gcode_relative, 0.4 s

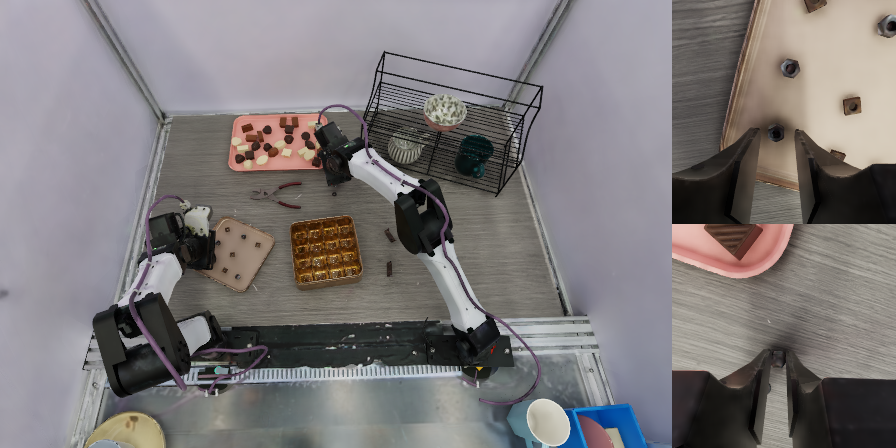R 479 24 20, 47 18 -86, 34 -94 -1, 13. L 228 360 23, 55 -7 -83, -12 -99 1, 30. Camera -133 0 939, 45 2 -89, 2 -100 -1

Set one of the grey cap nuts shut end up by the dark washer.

T1 G91 G1 X0.1 Y0.0 Z0.5 A0.0 B0.0 C0.0 S0.0
T2 G91 G1 X0.3 Y0.2 Z0.0 A0.0 B0.0 C0.0 S30.3
